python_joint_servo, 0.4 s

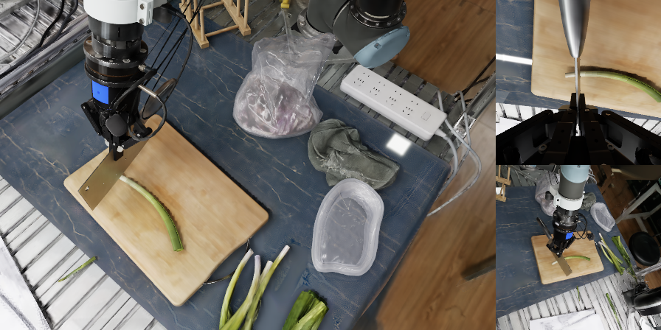R joints -23 -85 107 -128 -80 -209, 610 -84 106, 34 5 -94, -15 99 0, 3. Camera 793 317 754, -41 -27 -87, -60 80 4
arm.servo_j([-0.409, -1.490, 1.865, -2.228, -1.402, -3.640])
arm.gripper.move(0.003)

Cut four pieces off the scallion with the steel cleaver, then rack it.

arm.servo_j([-0.415, -1.483, 1.871, -2.239, -1.398, -3.654])
arm.gripper.move(0.000)
